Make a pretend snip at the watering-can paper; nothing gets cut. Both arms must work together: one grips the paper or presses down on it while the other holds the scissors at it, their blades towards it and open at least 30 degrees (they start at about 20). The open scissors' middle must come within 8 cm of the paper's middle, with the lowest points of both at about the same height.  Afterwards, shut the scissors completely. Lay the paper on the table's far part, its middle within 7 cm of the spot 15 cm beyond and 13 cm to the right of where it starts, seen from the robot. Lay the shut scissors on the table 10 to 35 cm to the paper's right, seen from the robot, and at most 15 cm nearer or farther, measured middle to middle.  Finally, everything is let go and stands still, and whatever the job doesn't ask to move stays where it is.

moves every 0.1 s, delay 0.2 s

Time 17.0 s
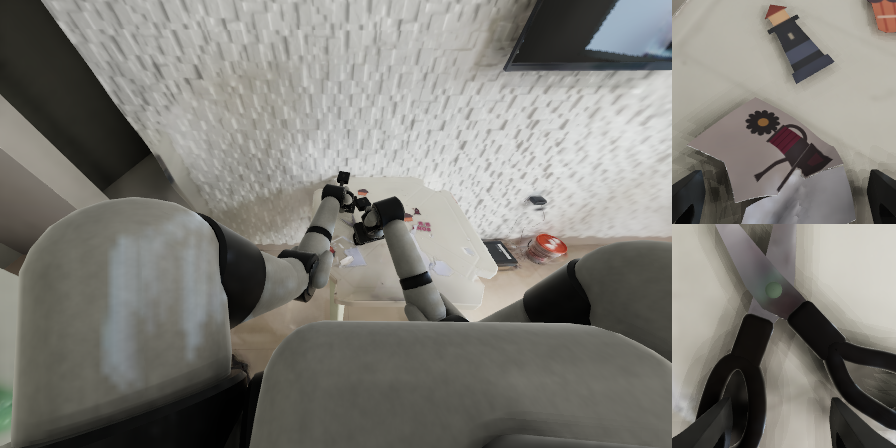C547 R525640364485589543595501531043e553605272 L507639410515571569597504475075e483586297

R500498497500515500492
R497499498500511501492
R500499501500504501492
R503499502500501500492
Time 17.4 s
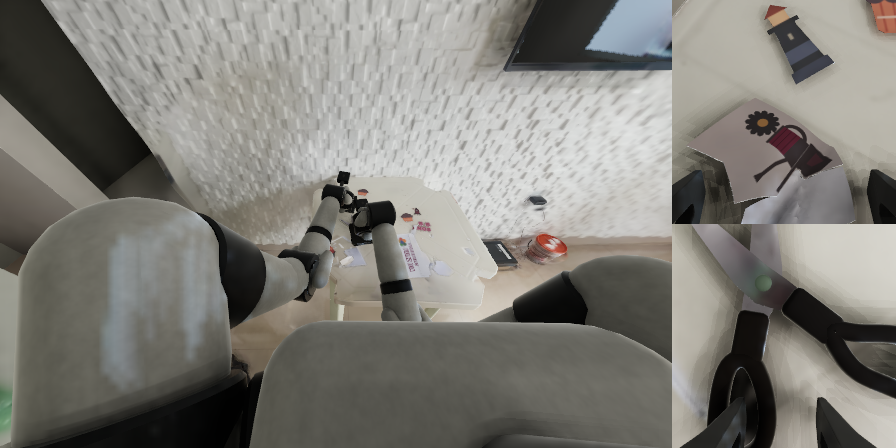C547 R523640362492589545599501515030e540606268 L508639410515571569597504475075e483586297

R504500501500501500492
R504500501500501500492
R504499502500501499492
R502499501500501499494
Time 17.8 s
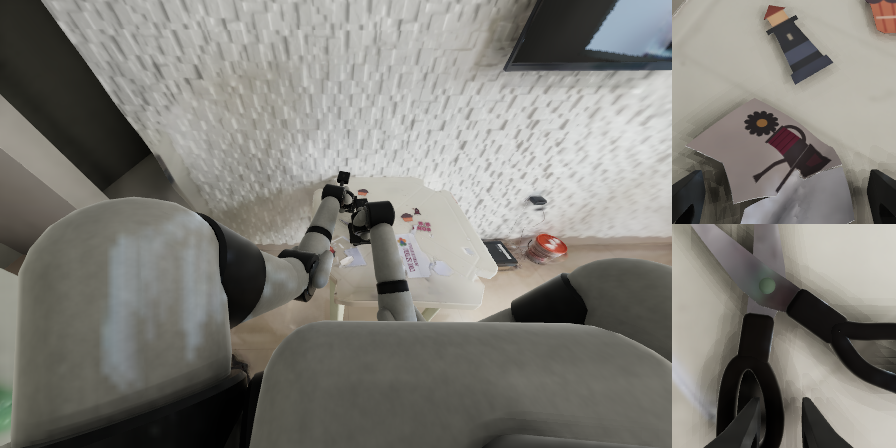C547 R523639362492589545599502513017e538605268 L508639410515571569597504475075e483586297

R501499500500500500495
R501499501500500500495
R501499501500500500495
R501498501501500500495
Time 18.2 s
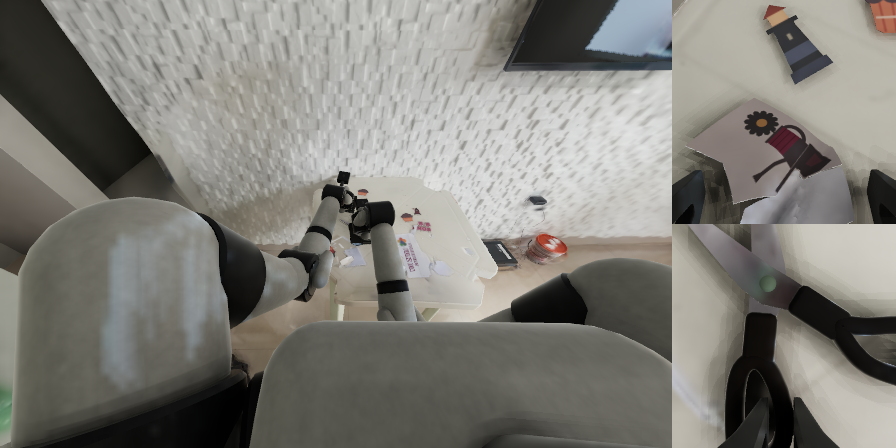C547 R523640362493589545599501513011e538605268 L508639410515571569597504475075e483586297

R500499500500500500506
hold
hold
L500501500
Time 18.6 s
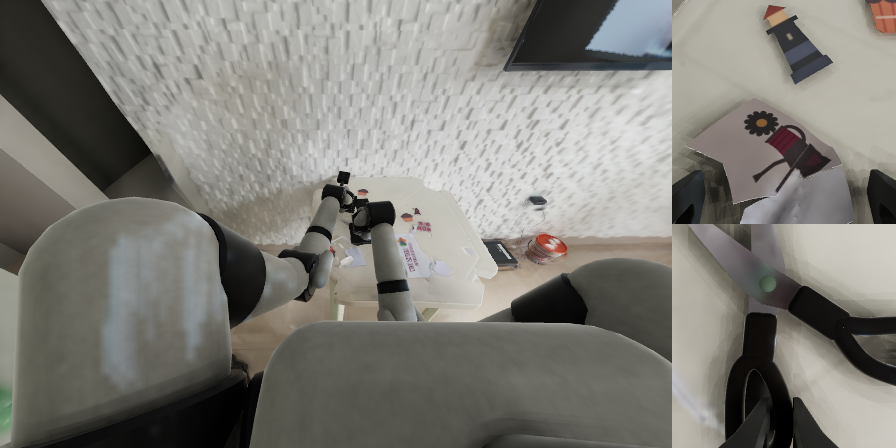C547 R523640363493589545599501513011e538605268 L508639410515571569597504475075e483586297

hold
hold
hold
L500506500
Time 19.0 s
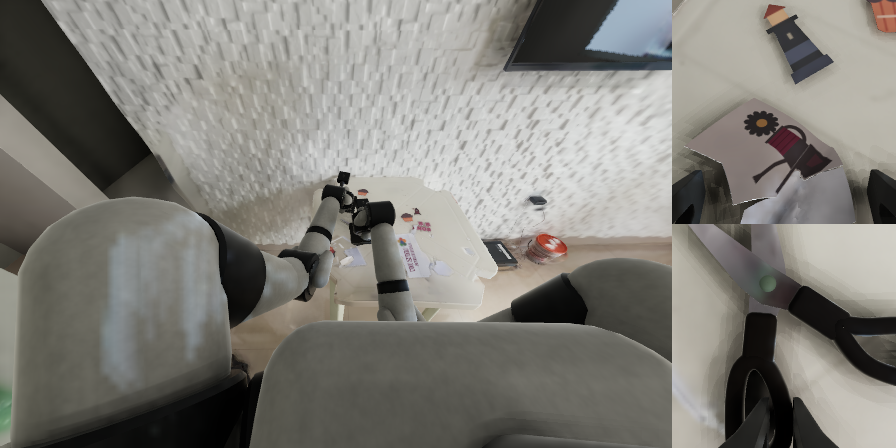C547 R523640363493589545599501513011e538605268 L508639410515571569597504475075e483585297

L500508499
L500508498
L499507497
L499508496
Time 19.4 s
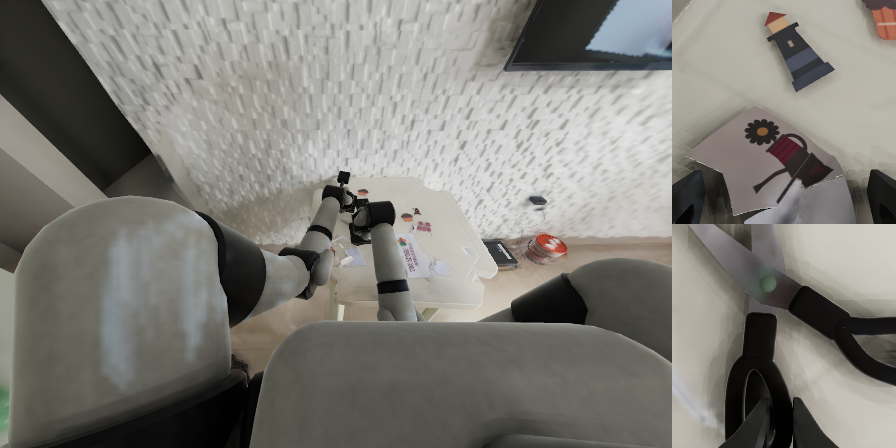C547 R523640363493589545599501513011e538605268 L508639411515569570597504475075e483585298

L500507496
L499507496498500500495
L499507496498500500495
L499507496498500501495
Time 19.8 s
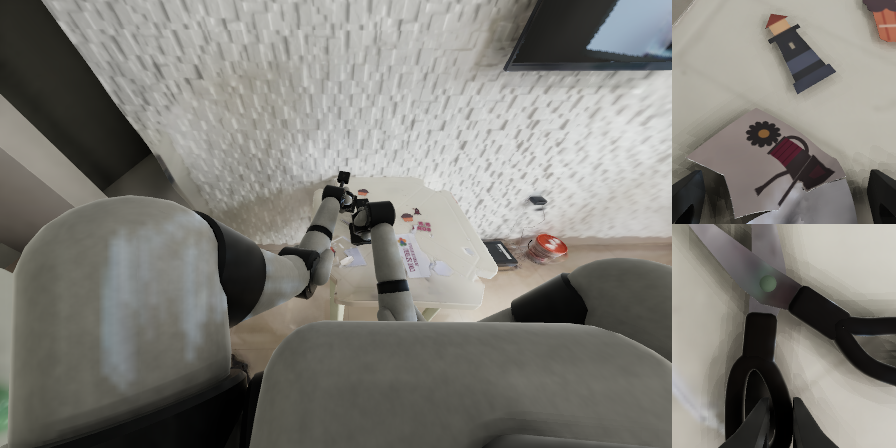C547 R523640363493589545599501513011e538605268 L508639411515569570597504475075e484585298

L498507496498500501495
L497507496499500501495
L497506496499500501495
L500500500500500500495
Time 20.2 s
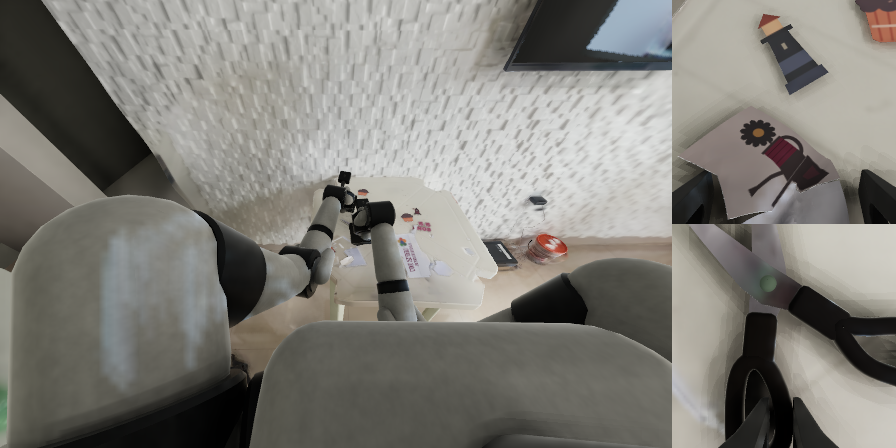C547 R523640363493589545599501513011e538605268 L509639411516570570597503474066e484584298

L500500500500500500495
L500500500500500500495
L499500500500500500495
L499500499500500500495
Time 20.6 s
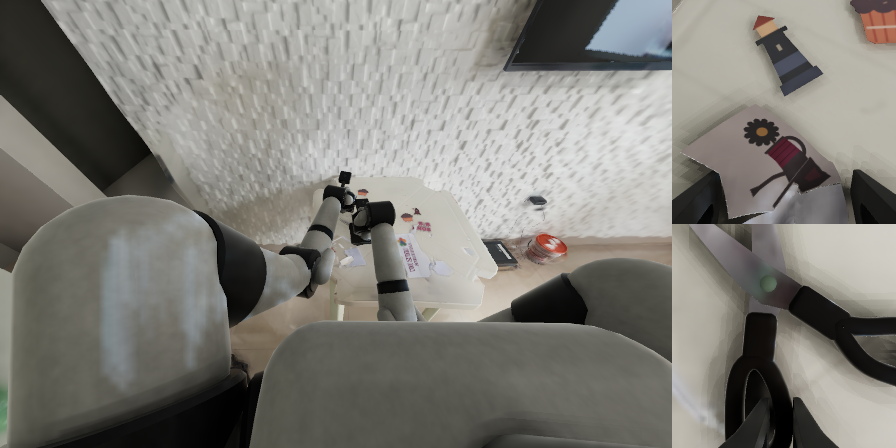C547 R523640363493589545599501513011e538605268 L509639411517569570597503474059e484584298

L499500499500500501495
L498500500500500501495
L499500500500500500495
L499500500500500500495
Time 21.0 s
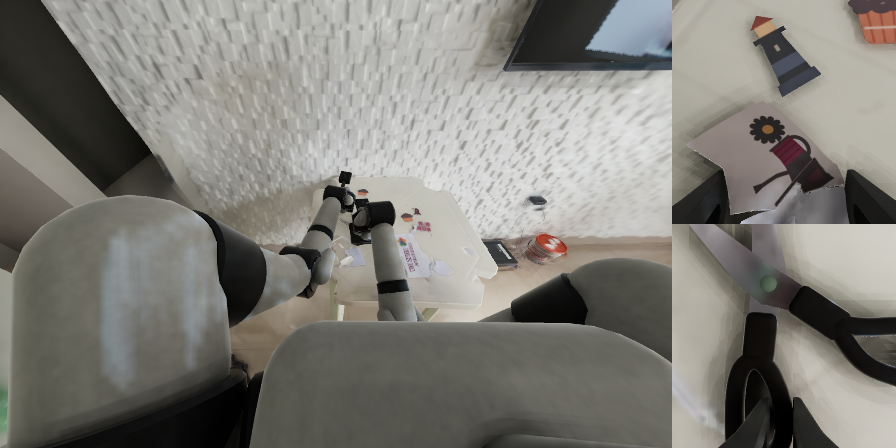C547 R523640363493589545599501513011e538605268 L510639411517569570596503474054e484584298

L499500500500500501508
hold
R500489500 L499483499
R500480500 L499467499
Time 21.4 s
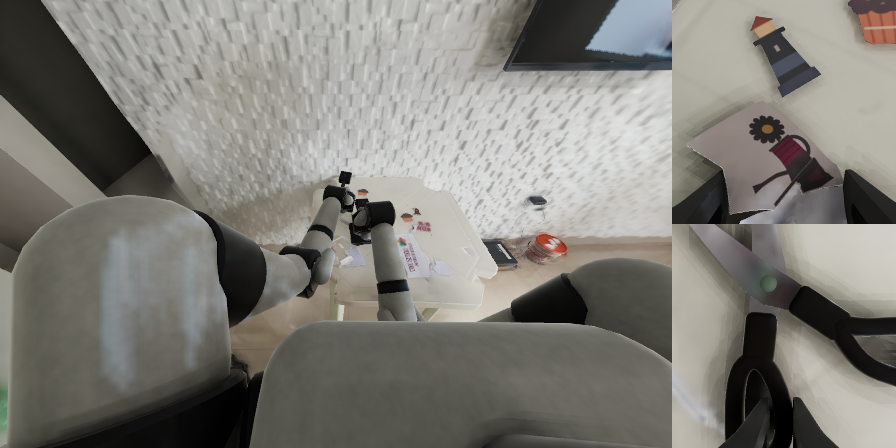C547 R523640363493589545599501513011e538605268 L510639411517569570596503474052e484584298

R501474505 L499457496501501499500
R502471509 L505453491502503498500
R503476511501493500500 L506463491504510497500
R502481511501486500500e553493526 L504481489504516497500e471509489
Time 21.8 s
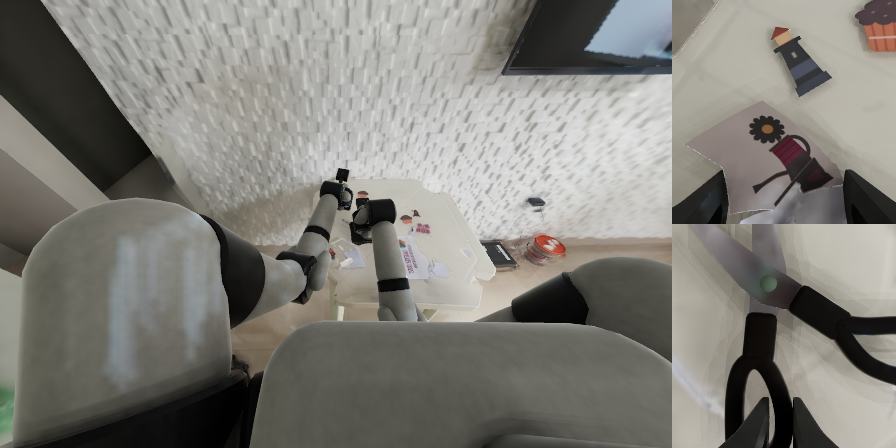C547 R524639363494590544599501512011e540606269 L507634409516570570597504474052e481588296

R507488512500484498500e560495530 L499492488504518497500e466514490
R513493514500484497500e556490530 L499496488504519497500
R516493518501485496500 L503496488504520496500
R509494517501485498500 L504492488505520496500
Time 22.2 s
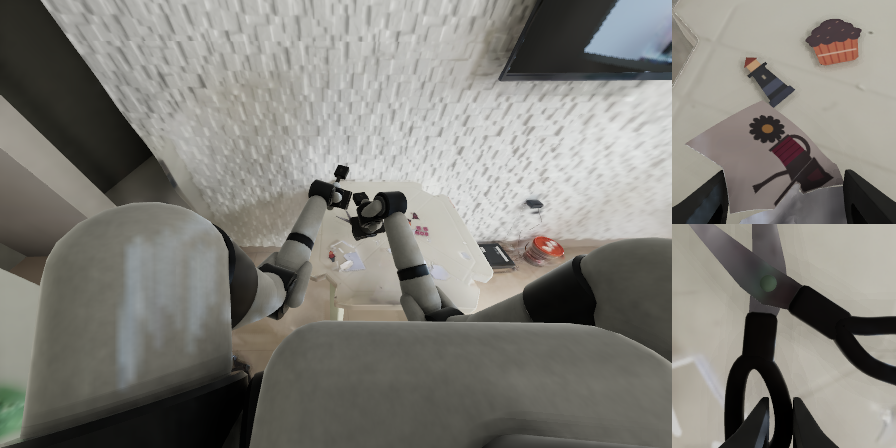C547 R524636366484590541595503530011e554602277 L507630405534565568589501455052e470591291

R506495516500484499500 L505491487506519496500
R507495516500484499500 L505492486506519496500
R509495517500484498500 L506494484506520496500
R508494517500485498500 L505496483505520496500
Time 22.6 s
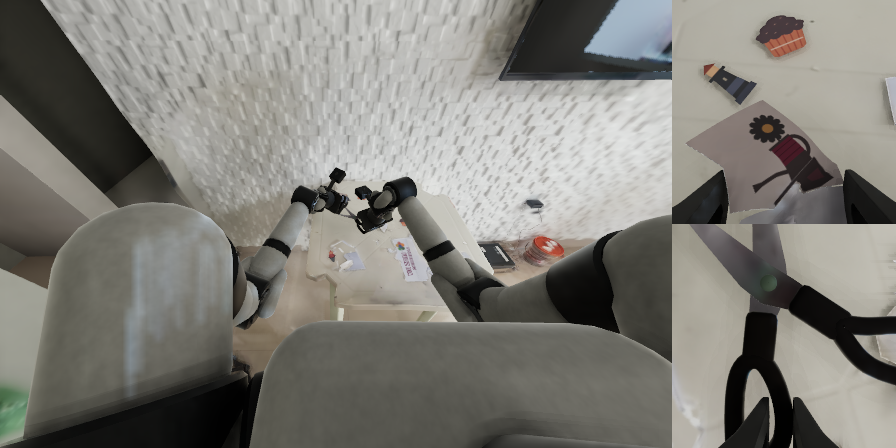C547 R528634372477590537587502549011e571592287 L507628400554559560574501433052e458591288

R505495511501491499500 L505496490503512497500
R504495509501492499500 L505496491503511498500
R501499507500490500500 L508494490504513497500
R504498509500490499500 L504498490502512497500
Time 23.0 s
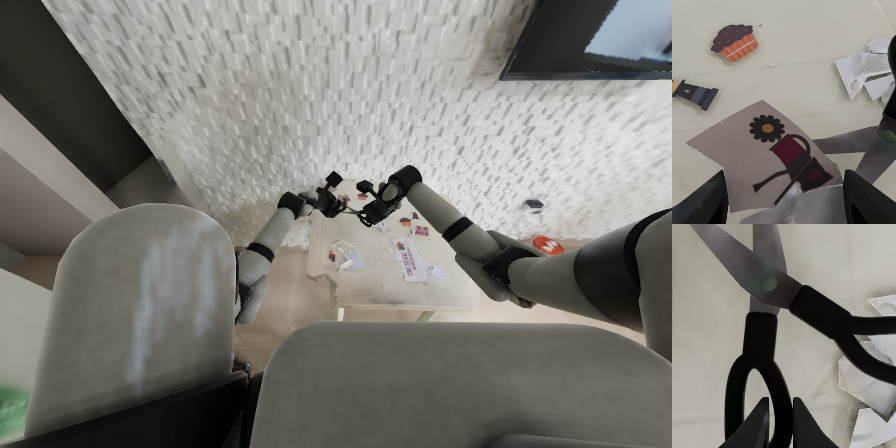C547 R530632378473591532578501563011e580579294 L507627395568554550558503419052e451590285

R505497508501494499500e507481508 L503498494501507498500
R502498506501495499500e505484507 L504495499501503499500
R502499505500494499500 L505493501
R502498506500493499500 L506493501
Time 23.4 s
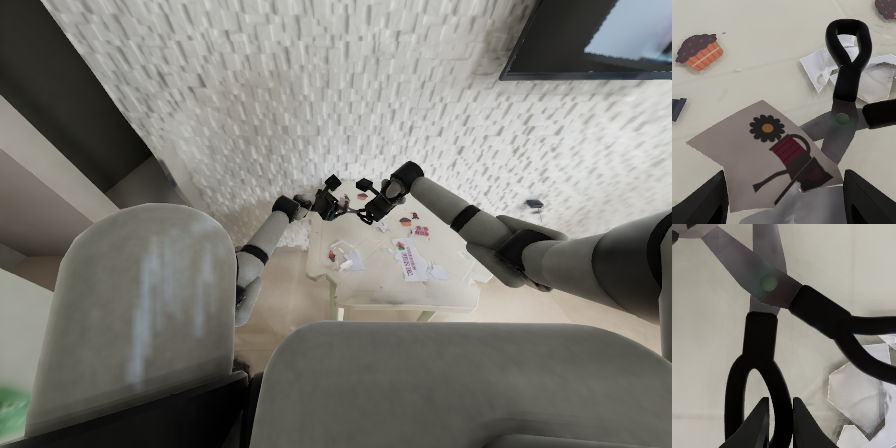C547 R531632380470591528570501571011e583572297 L507628391574552543548503412052e449590284

R502497508501492499500 L506494501
R502499506501494500500 L506494501
R502500502500497500500 L505495501
L504497500
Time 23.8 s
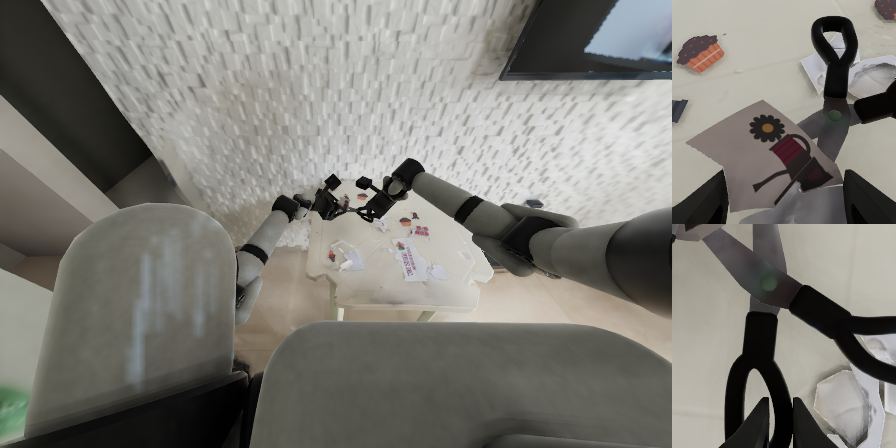C547 R532631383467591525564501577011e583566299 L507628392574551542548503412052e449589285

R499502499 L503499499
R499502499 L502500500
R499502499 L502501500
hold
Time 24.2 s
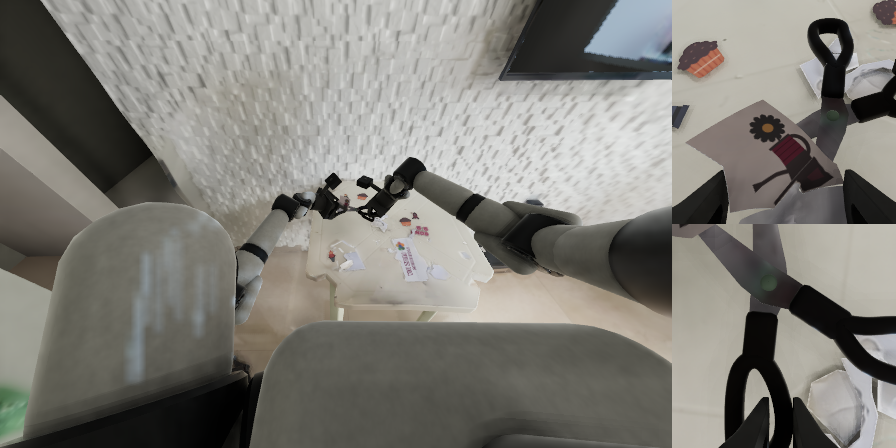C547 R532631383467591525563502578011e584565299 L508627392575551542547503412052e449589285

hold
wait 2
R512500498 L497499504
R524499497 L495496509
R530499497500503500500 L495496515499492501500
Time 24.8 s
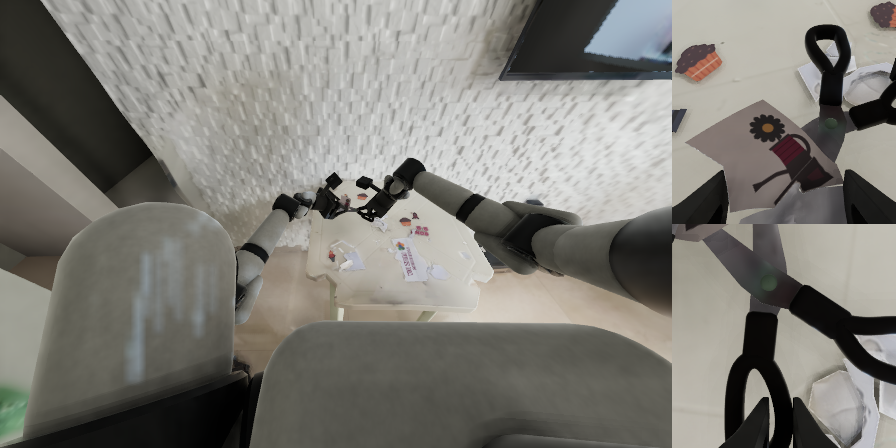C547 R533631383467591525562501578011e584565299 L508626392575551542547503412052e450589285

R527499498500505500500 L498497516497484502500
R519498499500509501500 L500499517496481503500
R516499500500513501500 L503497517496482503500
R514500499500514501500 L502499517495481504500
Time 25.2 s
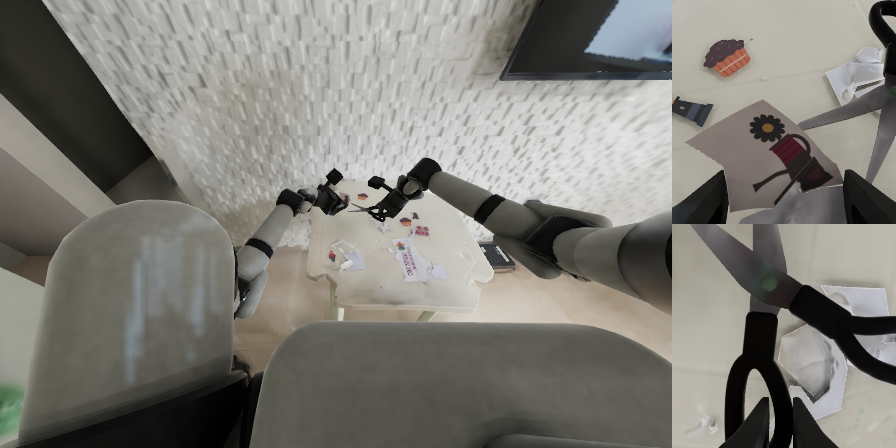C547 R543629382469591526565500576011e590564296 L508625397568554549558502418052e452589287

R513501498500514501500 L502497517496481503500
R513500499500514501500 L502497518497482503500
R513500499500514501500 L500500517496481503500
R510499499501514502500 L497502517495480504500
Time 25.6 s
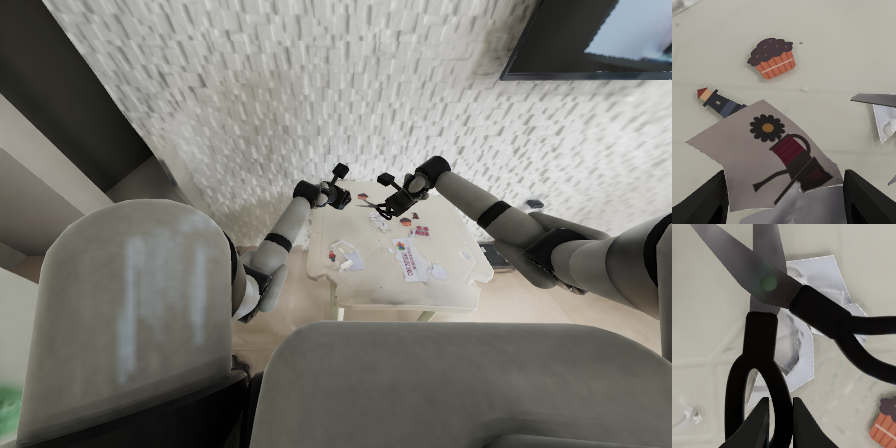C547 R549628383474591533578499562011e591569293 L510624403552559561576501435052e461589291

R510500499501514502500 L500500516495481503500
R509502498500512502500 L501499515495483502500
R506502498499510502500e494513497 L500499513496486502500
R505501499499508502500e495509498 L500500510497488503500
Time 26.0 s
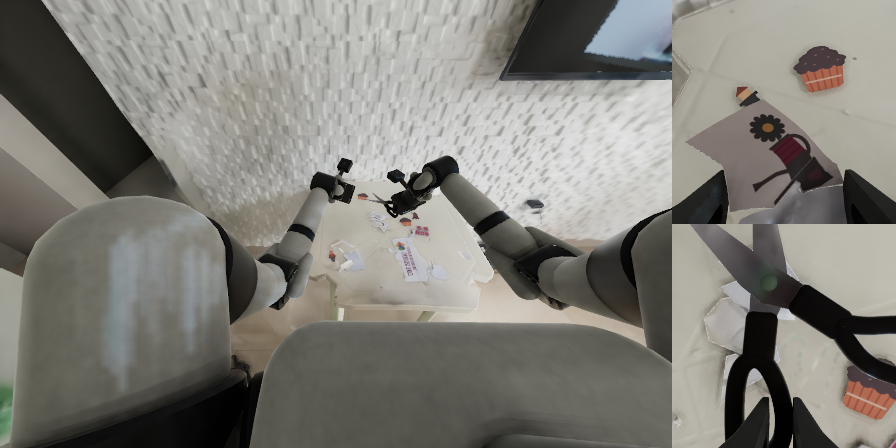C547 R555626383481590540589499546011e590577291 L511624409532565569590501456052e473587295

R504501499500505501500 L499502504498493502500
R505502498500505500500 L498503503497493501500
R504502498499506501500 L495504505497491502500
R506500500500507501500 L497503506497490502500
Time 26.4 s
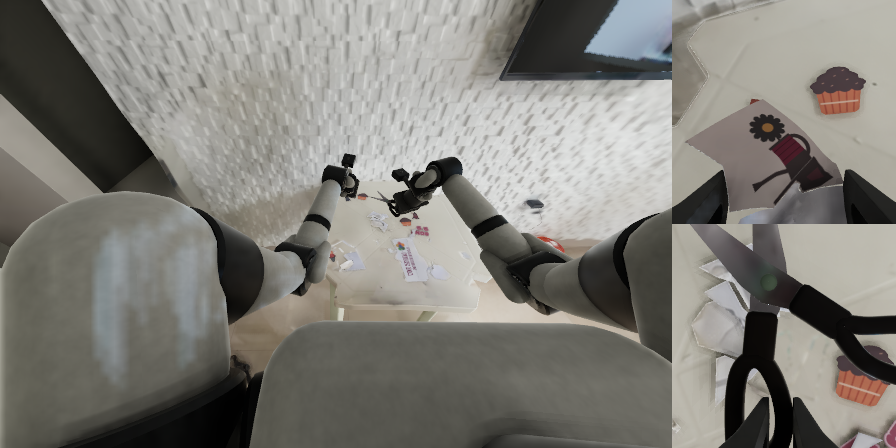C547 R557625383483589542593500537011e588580290 L512623413522567571595502469052e482582299

R506500500500507501500 L501500507498491502500
R503502498499505501500 L499499506499494501500
R500502498 L500499503
R498502498 L496502501
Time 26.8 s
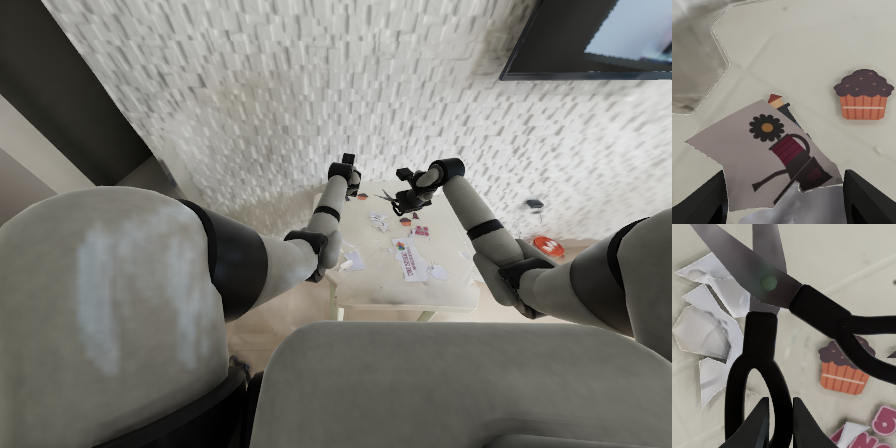C547 R560624384487589544596500529011e585583289 L512624415512571570598503480052e488577302

R500502498 L494505499
R500502499 L494505499
R501502499 L495504499
L496504499
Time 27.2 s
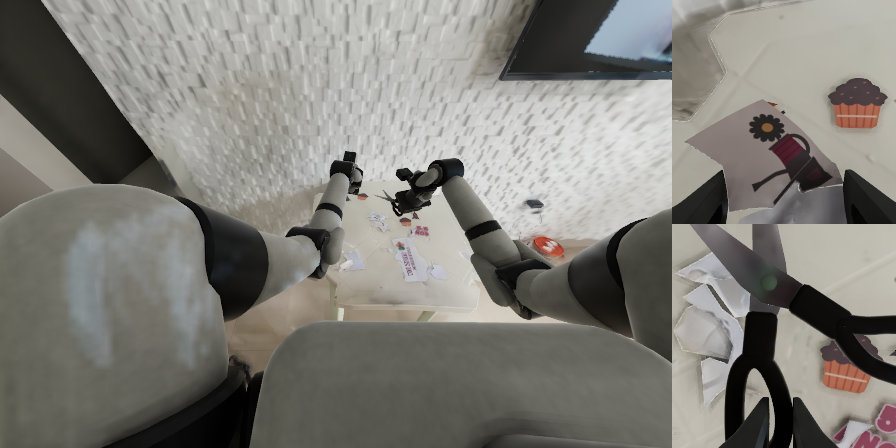C547 R559625384487589544596500529011e584584289 L513623416512570570598503480052e489576303

R501502499 L497503499
L498503499
L499502500
hold
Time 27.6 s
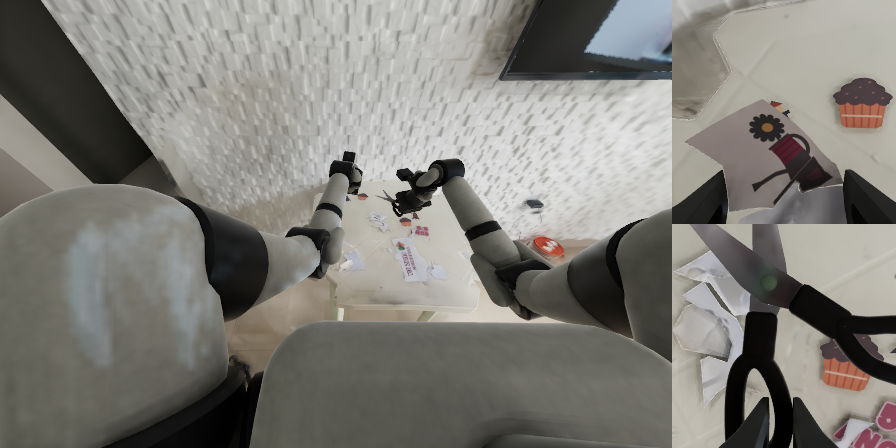C547 R560625383487589543596501528011e584584289 L512623416511570570598504481052e489576303

hold
hold
hold
hold
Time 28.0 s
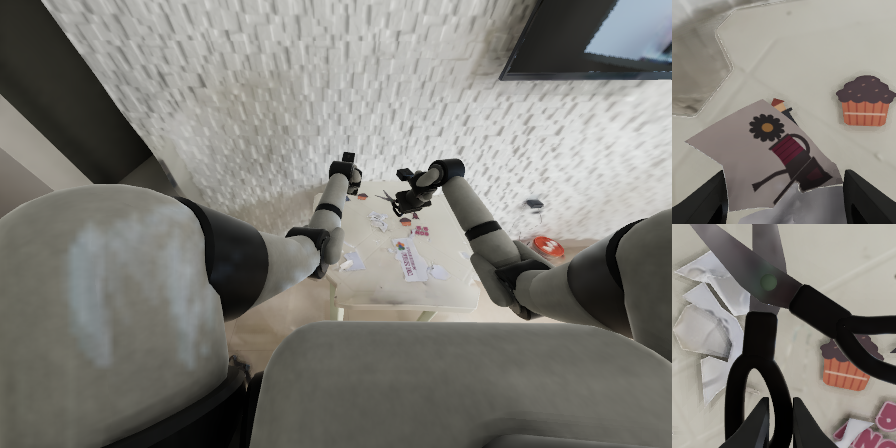C547 R560625383487589543596501528011e584584289 L511624416511571570598503481052e489576303

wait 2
B504497500
B507493500
B510489500
B511486499
B511485500
B511484500
B511484500
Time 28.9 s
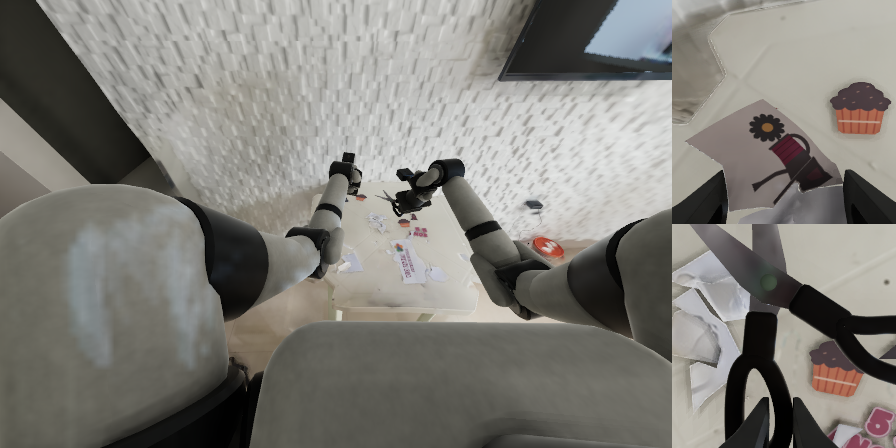C547 R560625383487589543596501528011e584584289 L511624416511571570598504481052e489576303

B512484500
B512485500
B512485500
B511485500
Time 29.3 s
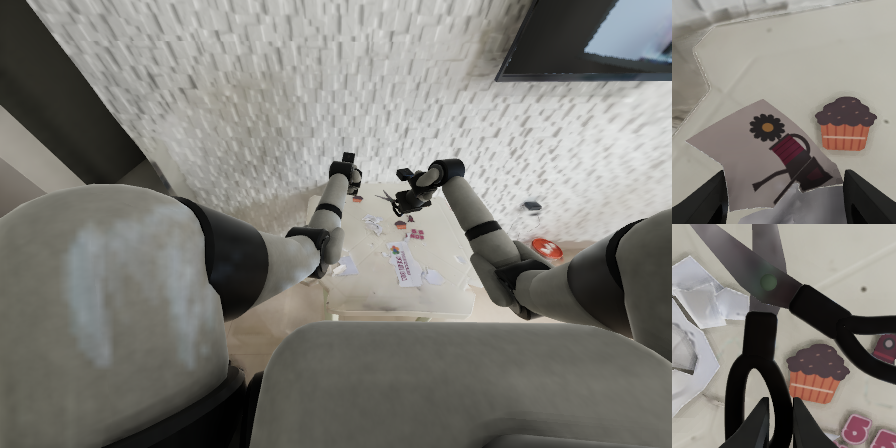C547 R560625383487589543596501528011e584584289 L511624416511571570598504481052e489576303

B511485500
B511485500
B512485500
B512484500
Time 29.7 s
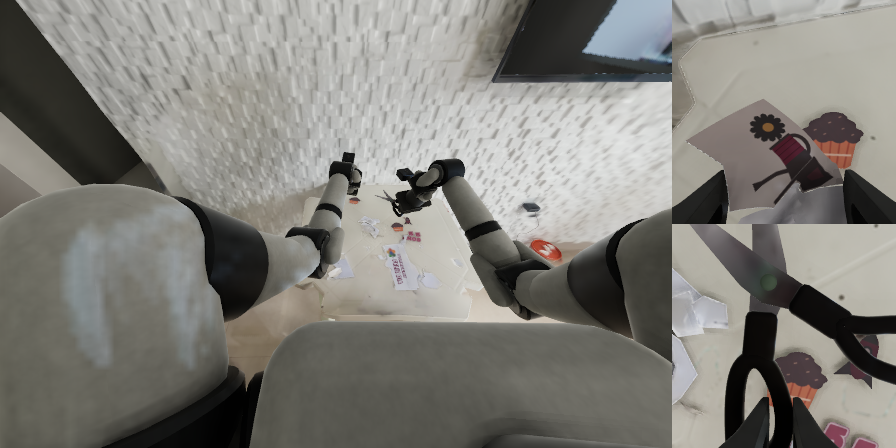C547 R560625383487589543596501528011e584584289 L511624416511571570598504481052e489576303

B512484500
B511484500
B511484500
B511485500
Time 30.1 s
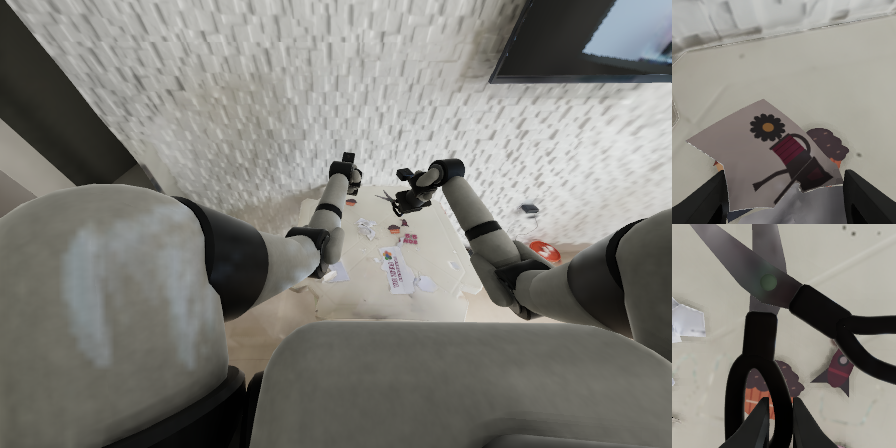C547 R560625383487589543596501528011e584584289 L511624416511571570598504481052e489576303

B511485500
B512485500
B512485500
B512485500
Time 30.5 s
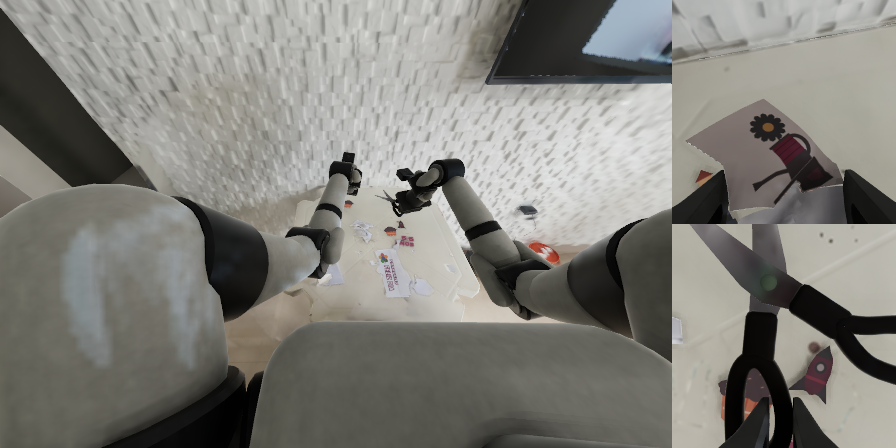C547 R560625383487589543596501528011e584584289 L511624416511571570598504481052e489576303

B511484500
B511484500
B511484500
B511485500
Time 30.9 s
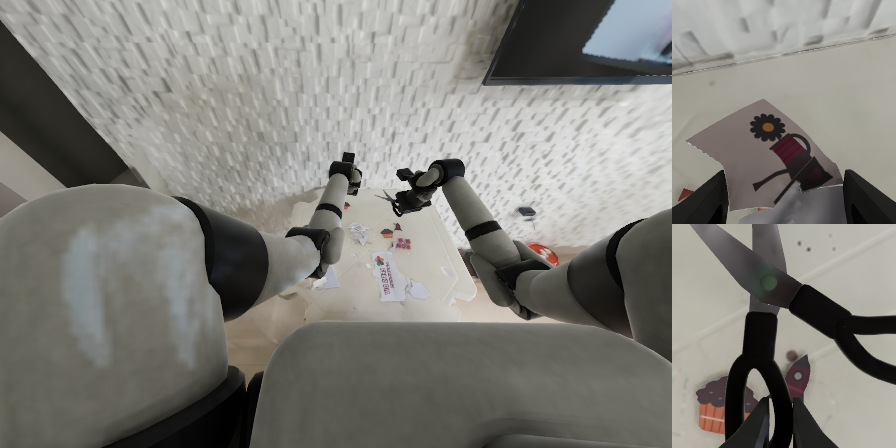C547 R560625383487589543596501528011e584584289 L511624416511571570598504481052e489576303

B512485500
B512485500
B512485500
B511484500
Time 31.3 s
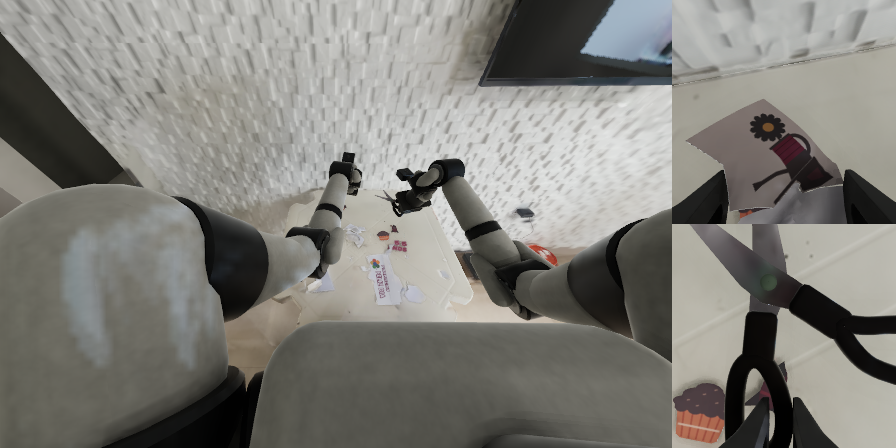C547 R560625383487589543596501528011e584584289 L511624416511571570598504481052e489576303

B511484500
B511484500
B511485500
B512485500
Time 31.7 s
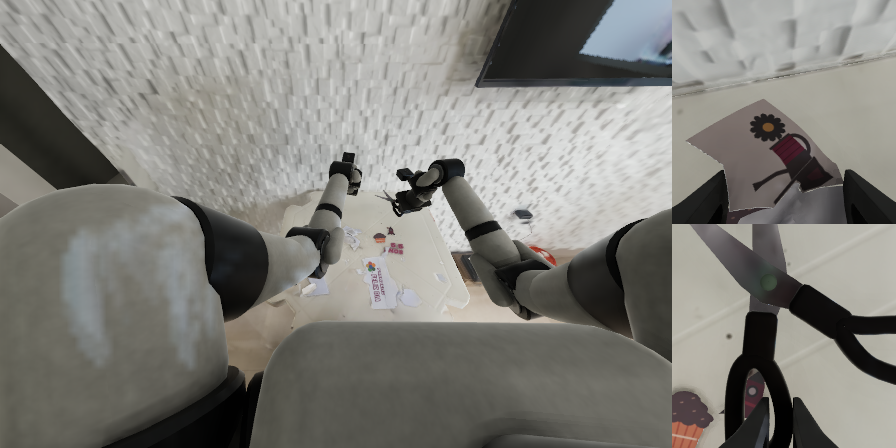C547 R560625383487589543596501528011e584584289 L511624416511571570598504481052e489576303

B512485500
B512485500
B511485500
B511485500
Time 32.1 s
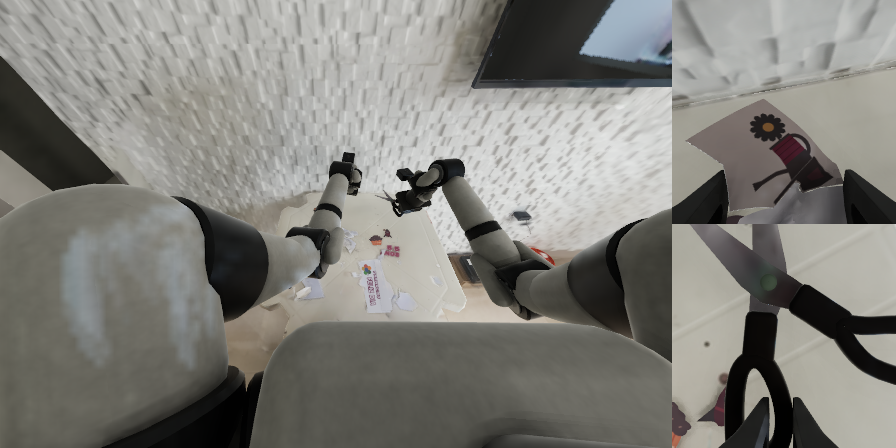C547 R560625383487589543596501528011e584584289 L511624416511571570598504481052e489576303

B508488500
B506492500
B503496500
hold
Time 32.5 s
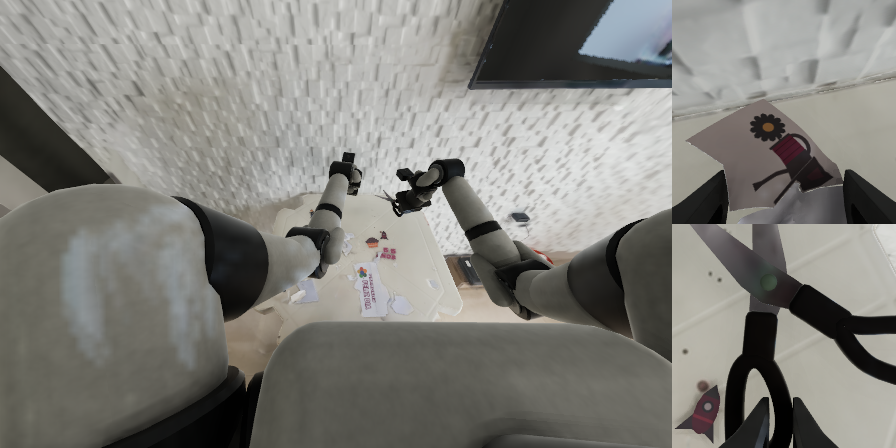C547 R560625383487589543596501528011e584584289 L511624416511571570598504481052e488576303

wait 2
R500508500e500509499 L500508500e501507500
R500515500e500516499 L500516500e501514500
R499520500e500521499 L501521499e501520500
R498522499e500523499 L501523499e500522500
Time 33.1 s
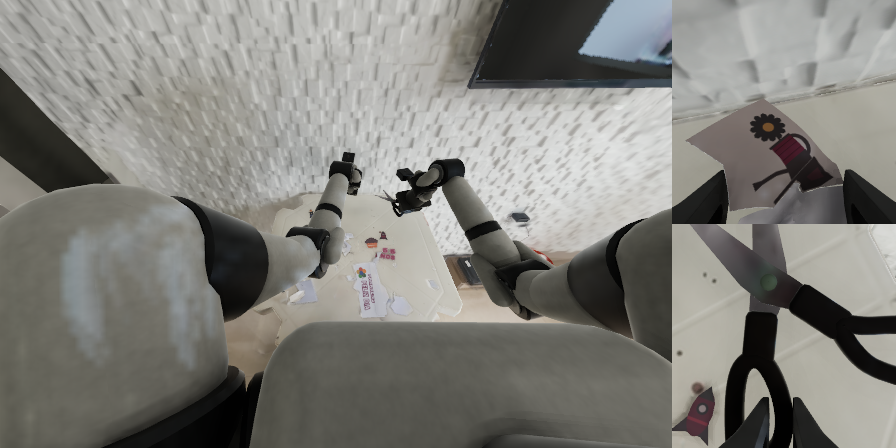C547 R560625383487589543596500528011e584584289 L511624416510571570598504481052e489576303

R498522499e500523499 L501522500e500522501
R498523499e500524499 L501522500e501522501
R498522500e500523500 L501522500e501522501
R498516500e500517500 L501516500e500516501
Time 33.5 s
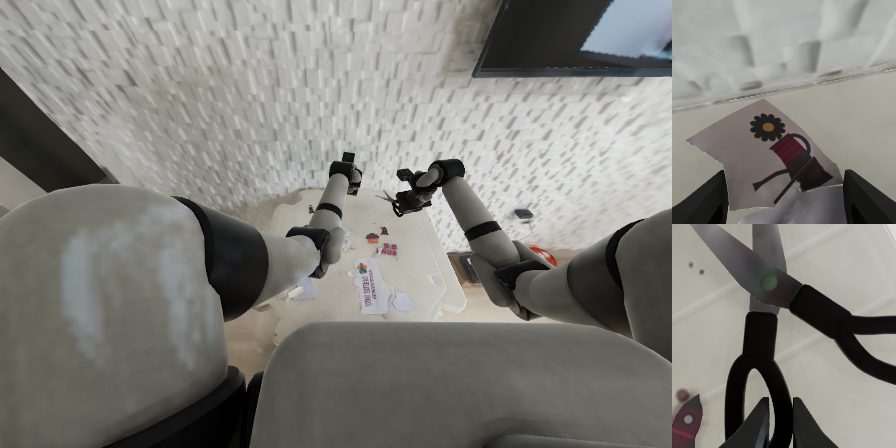C547 R560625383487589543596500528011e584584289 L511624416510571570598504481052e489576303

R498509500e501511500 L501510500e500510501
R498505500e501507500 L501506500e500506501
R498503501e501506500 L501505500e500506501
R498504500e501506500 L500505500e500506501
